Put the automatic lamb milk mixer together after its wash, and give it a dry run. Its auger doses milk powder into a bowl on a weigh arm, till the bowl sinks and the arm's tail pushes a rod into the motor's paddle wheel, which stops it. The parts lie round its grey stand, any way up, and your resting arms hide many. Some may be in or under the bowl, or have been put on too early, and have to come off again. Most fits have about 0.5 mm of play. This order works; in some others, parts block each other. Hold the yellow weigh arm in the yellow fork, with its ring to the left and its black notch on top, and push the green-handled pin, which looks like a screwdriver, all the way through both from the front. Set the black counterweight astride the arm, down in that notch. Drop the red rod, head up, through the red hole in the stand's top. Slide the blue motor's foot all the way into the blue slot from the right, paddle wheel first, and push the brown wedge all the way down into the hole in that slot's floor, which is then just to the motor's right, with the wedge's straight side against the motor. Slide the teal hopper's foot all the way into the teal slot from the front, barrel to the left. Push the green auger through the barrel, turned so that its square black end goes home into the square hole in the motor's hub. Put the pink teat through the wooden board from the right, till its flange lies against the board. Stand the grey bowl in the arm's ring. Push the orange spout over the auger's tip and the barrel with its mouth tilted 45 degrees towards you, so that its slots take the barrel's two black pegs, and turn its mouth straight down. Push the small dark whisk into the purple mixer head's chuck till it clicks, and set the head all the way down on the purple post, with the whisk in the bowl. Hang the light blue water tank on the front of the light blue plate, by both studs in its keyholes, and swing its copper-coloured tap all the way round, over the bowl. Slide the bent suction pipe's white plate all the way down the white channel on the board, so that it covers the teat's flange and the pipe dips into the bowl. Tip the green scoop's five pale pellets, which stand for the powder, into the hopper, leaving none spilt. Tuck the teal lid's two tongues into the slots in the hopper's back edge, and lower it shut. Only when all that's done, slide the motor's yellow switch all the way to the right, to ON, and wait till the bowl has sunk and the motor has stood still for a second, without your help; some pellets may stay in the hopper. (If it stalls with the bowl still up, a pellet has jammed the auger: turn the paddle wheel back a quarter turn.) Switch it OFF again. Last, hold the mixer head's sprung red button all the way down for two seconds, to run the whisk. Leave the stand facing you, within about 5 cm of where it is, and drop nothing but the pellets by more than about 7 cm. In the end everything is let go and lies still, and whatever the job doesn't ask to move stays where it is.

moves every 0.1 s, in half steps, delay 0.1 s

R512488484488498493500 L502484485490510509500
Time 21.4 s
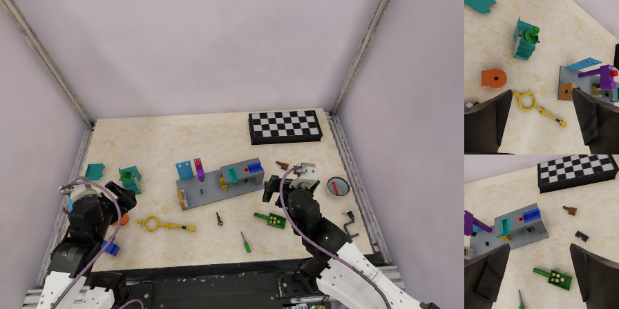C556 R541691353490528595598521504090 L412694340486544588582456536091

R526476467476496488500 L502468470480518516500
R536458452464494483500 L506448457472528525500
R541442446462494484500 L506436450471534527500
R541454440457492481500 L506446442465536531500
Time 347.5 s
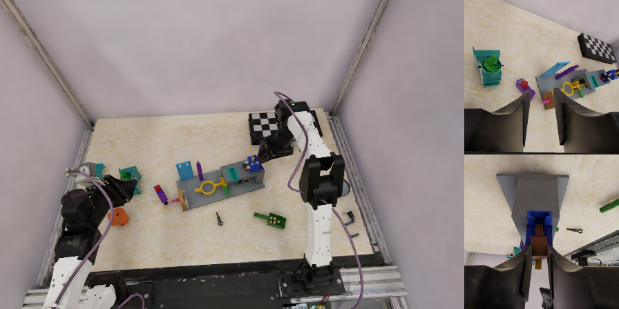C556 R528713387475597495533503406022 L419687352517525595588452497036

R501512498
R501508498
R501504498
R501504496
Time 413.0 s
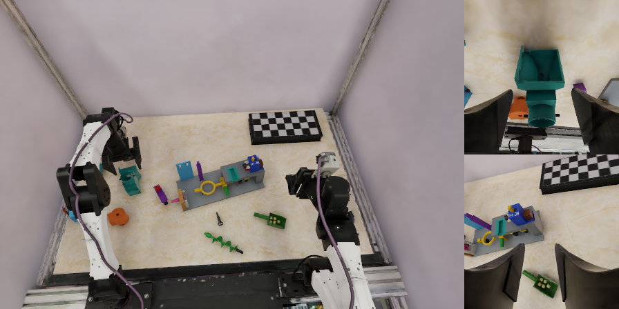C556 R553692360474529592594529517046 L398726387500600507595498531089

hold
hold
L501494502
L502494499
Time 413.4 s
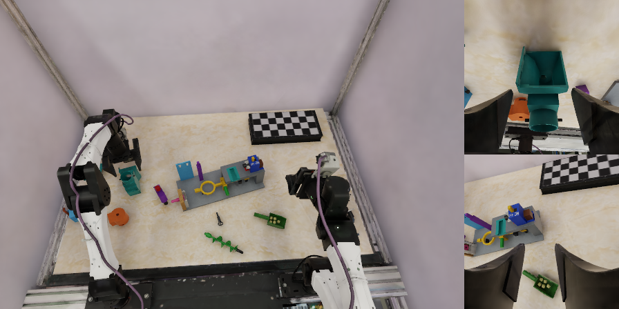C556 R553692360474529592594529517046 L398728386500600506595499531089

L502496499
L502496499
L502496499
L502496499
L502496499
L502494499
L501494502
L501494502
L501494502
L501494502
L501494502
L501494502
L500512506
L498528509
L498530509
L498538507500498500500
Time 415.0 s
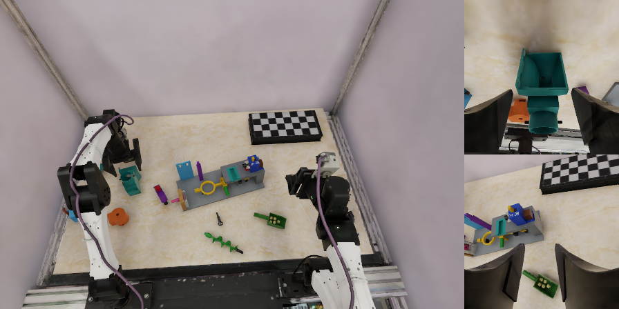C556 R553692360474529592594529517046 L397729386499600506595499531089

L498538507
L498540507
L499540504
L499540502
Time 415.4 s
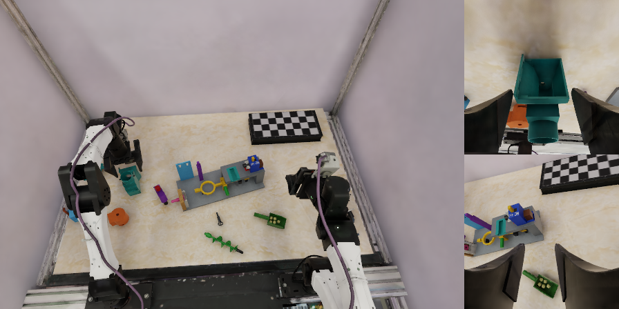C556 R553692360474529592594529517046 L397731387499600508595498531089

L498544501
L499540498
L499542498
L499544498494498500500
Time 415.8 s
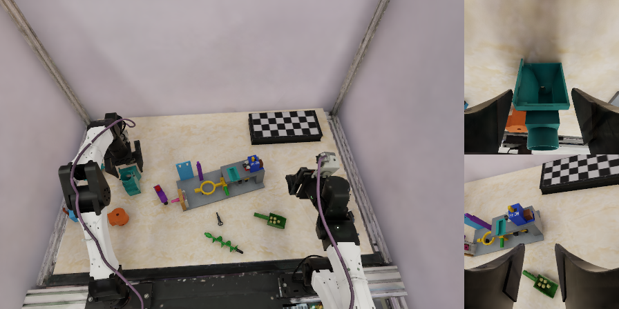C556 R553692360474529592594529517046 L397733388499600509595498531089

L499540498494498500500
L499536498494498500500
L499536496494498500500
L500536494492498500500
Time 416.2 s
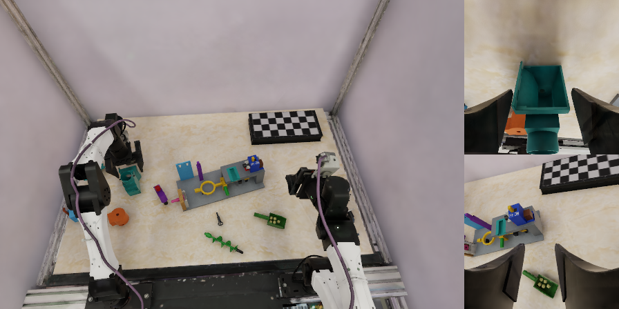C556 R553692360474529592594529517046 L397734389499600510595498531089

L500536494492498500500
L500532492491498498500
L500520494
L501506498
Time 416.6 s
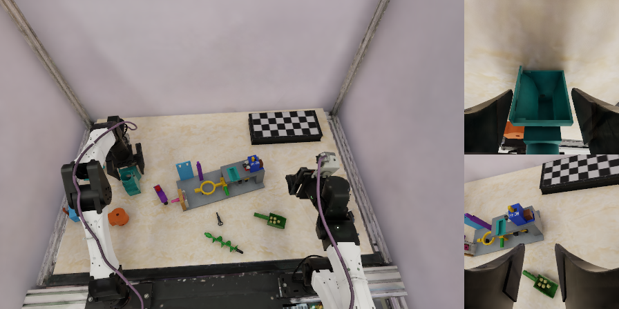C556 R553692360474529592594529517046 L397739388499600506595499532089

L500496500
L500494500
L500494500
L500494500
L500494500
L500494500
L500494500
L500494500
L500494500
L500494500
L500494500
L500494500
L498494501
L498494501
L498494501
L499494502
L499494502
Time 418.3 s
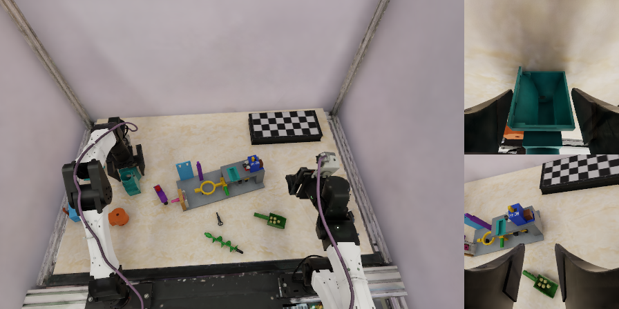C556 R553692360474529592594529517046 L397739387499600505595499532089

L499496502
L499496504
L499496504
L499496504502500501460
L499496504502500501460
L499496504502502501460
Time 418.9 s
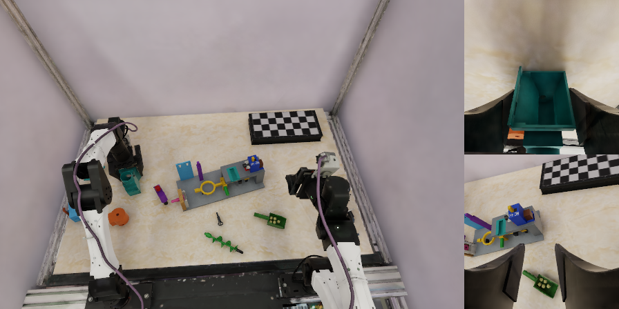C556 R553692360474529592594529517046 L397739387499600505595499532072

L499496504502500501460
L501496504502500501460
L501496504502502499460
L501496504
